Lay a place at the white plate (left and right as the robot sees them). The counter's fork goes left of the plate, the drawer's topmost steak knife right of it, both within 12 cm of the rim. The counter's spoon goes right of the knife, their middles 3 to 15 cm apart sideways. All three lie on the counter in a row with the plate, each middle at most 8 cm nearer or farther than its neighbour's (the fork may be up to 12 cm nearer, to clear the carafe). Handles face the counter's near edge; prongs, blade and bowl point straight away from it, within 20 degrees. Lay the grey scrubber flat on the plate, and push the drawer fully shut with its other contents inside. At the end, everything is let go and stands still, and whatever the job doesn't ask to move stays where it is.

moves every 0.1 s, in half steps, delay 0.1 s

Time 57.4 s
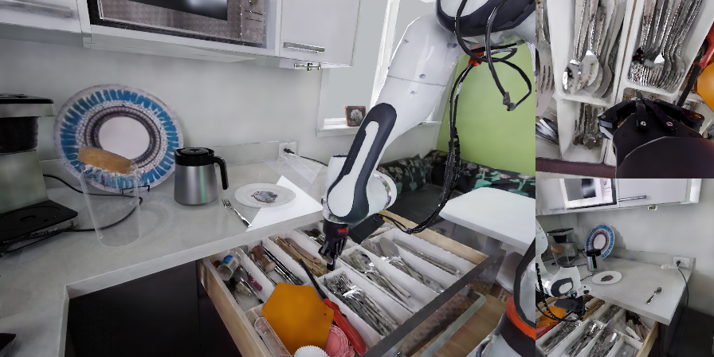C519 R553628413501600500431501428000e587466362

R528382539515458507538
R557406554515460507536
R577438562513464506527
R582470561511468505518
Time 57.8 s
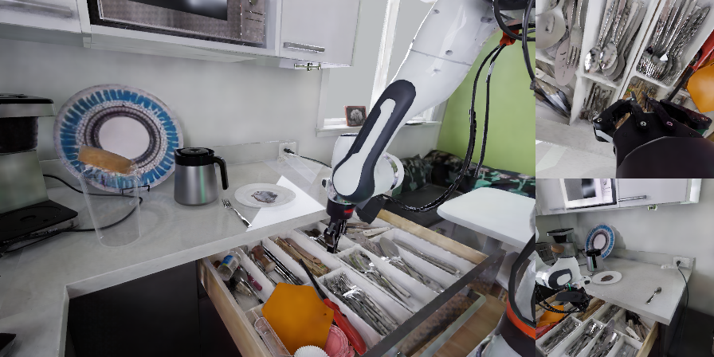C519 R556614419498600506445504417024e593460354

R577490563509470504509
R569498566510470507500
R562500572512472508500
R560500580513472510500
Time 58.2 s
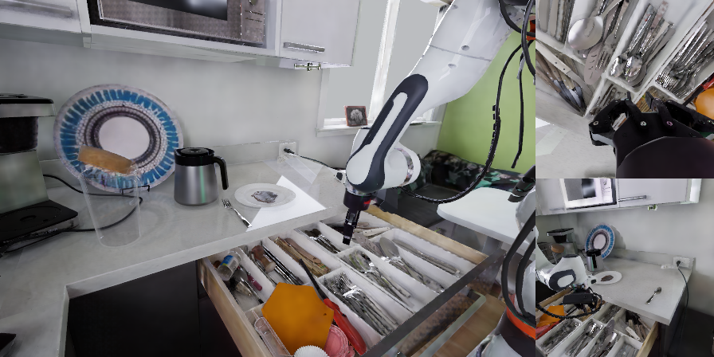C519 R570610428496600509460507409038e600459354

R560502585514472508500
R560504591514472508500
R561506594514472508500
R560508595516474509500
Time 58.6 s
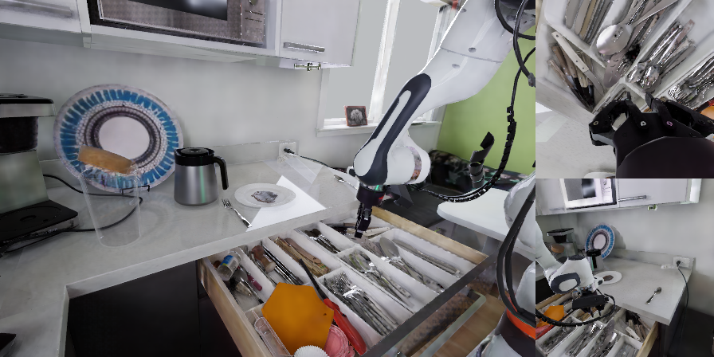C519 R579609435493599512471510405038e604459356

R560508595516474509500
R561510598516474509500
R561510598516474509500
R561510598515474511500
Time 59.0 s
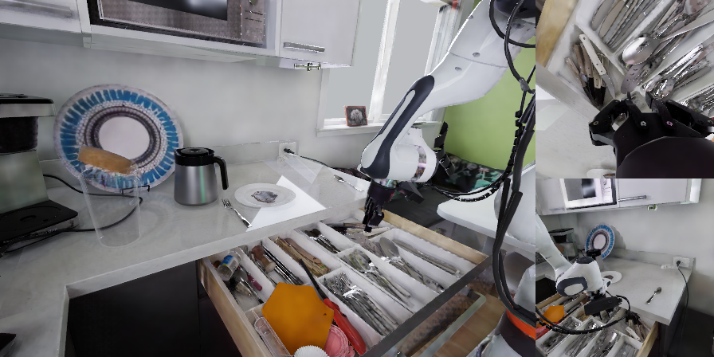C519 R590609445490598515485513402038e610461360

R561518598515474511500
R562526596513474510500e568546564
R557532592513476510500e566550563
R539530575511482509500
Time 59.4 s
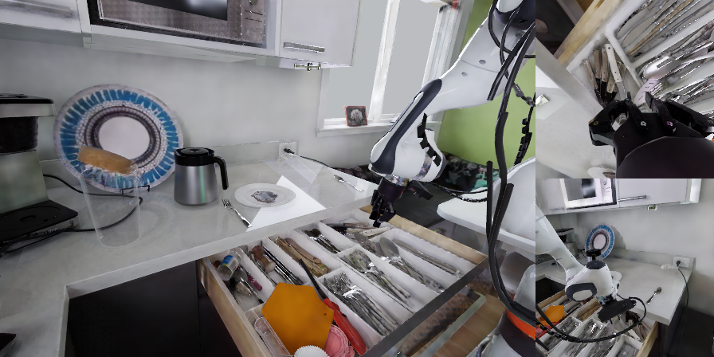C519 R600610455486597518498518402038e617464365

R529532566508484510500
R523530556507486510500
R522528554507488510500
R521526549507490508500
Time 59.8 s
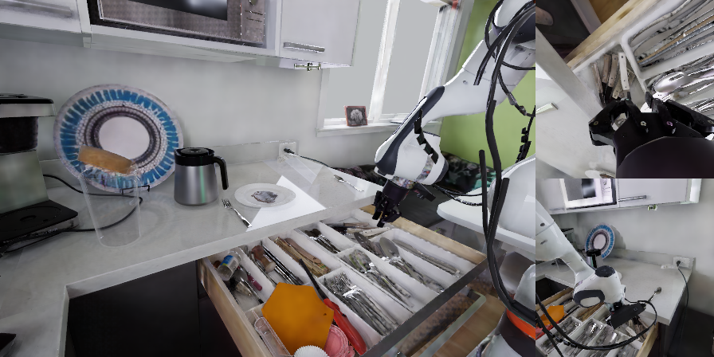C519 R606613461482596519507521402038e623469370

R519524546507492508500
R517522541506494507500
R515520540506494507500
R514518537506494507500
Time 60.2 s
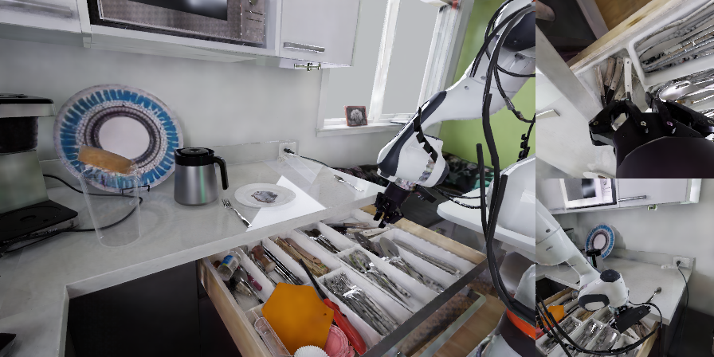C519 R608616464480596520511522403038e626471373

R515518535506494507500
R516518533506496507500
R513514530504498506500
R509512528505498504500
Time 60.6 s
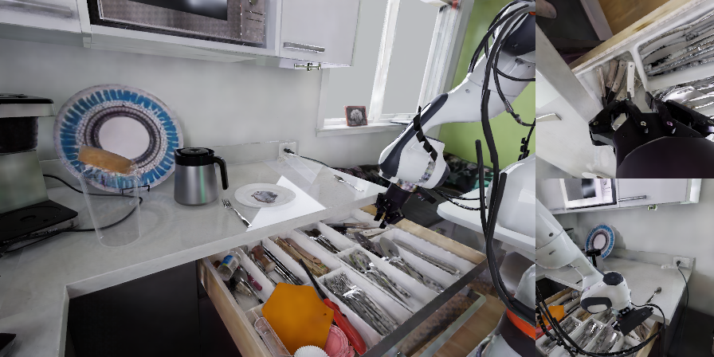C519 R610617466479596520514524404038e628473375

R504508524505498504500
R503508523
R503508521
R505508522
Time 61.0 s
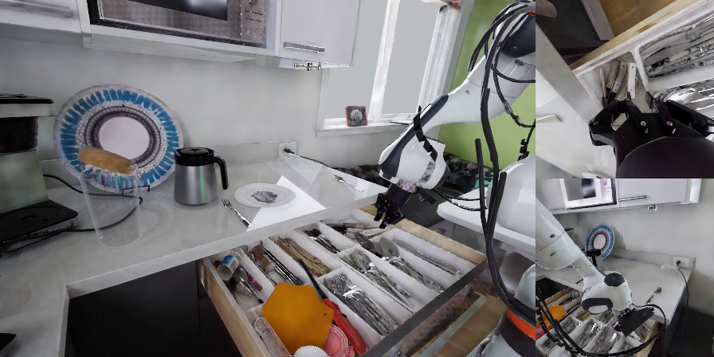C519 R610618467478595521514524404038e629474375

R507508519
R507506514
R502504510
R500502504
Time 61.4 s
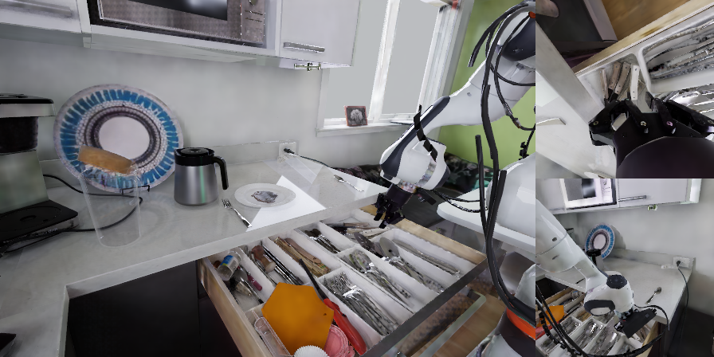C519 R611618469477595521514525404038e631475376

R497498503
R498498499
R498496499
hold
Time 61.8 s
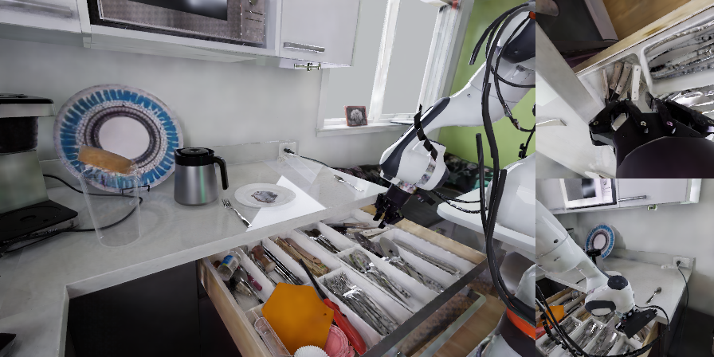C519 R611619470476595522514525404038e632476377

hold
R502498496
R502500496
R501500494
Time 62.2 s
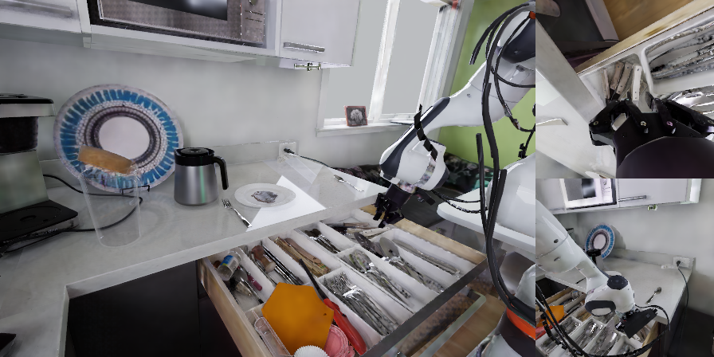C519 R611619470476595522514526404038e632476377

R501500494
R501500494
R501500494
R500498496
R502498496
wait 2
R495512502
R489526506498498499500
R483540508498496499500
R479552512
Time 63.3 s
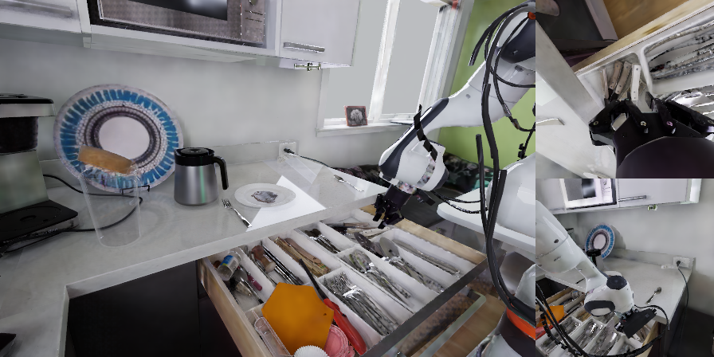C519 R610620469477595522515526405038e631476377

R481556518
R486556522
R490548526
R494542528
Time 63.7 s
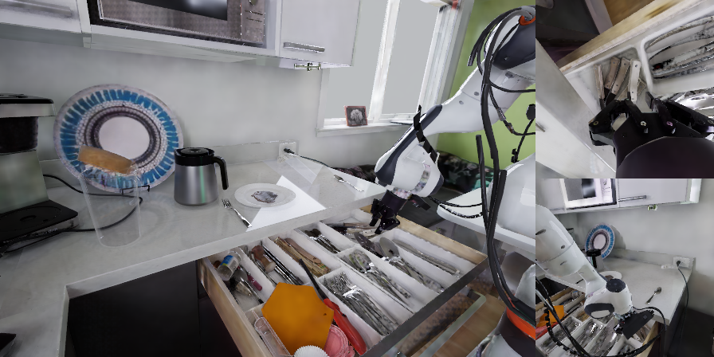C519 R607625469477595521518525405038e630479380

R497534525
R499530522
R500524520
R501520518
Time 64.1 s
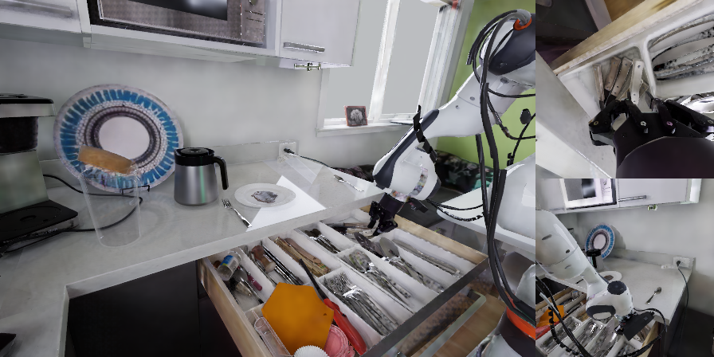C519 R607627470477595521518525405038e630481382

R499518517
R499518517
R498516514
R499512513
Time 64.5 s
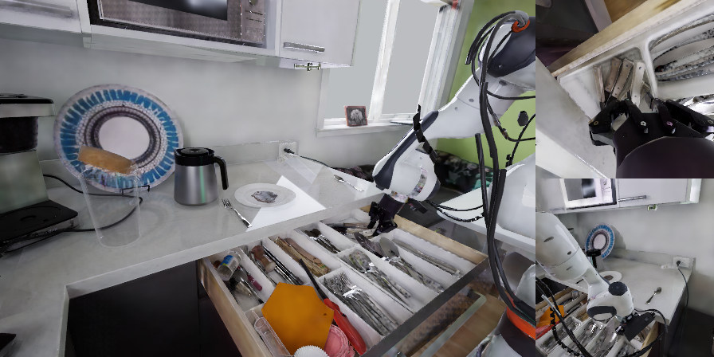C519 R607628471477595521517525405038e631483383

R499506508499500502462
R498502504500498500462
R500498500500498500464
R500496496500498500474
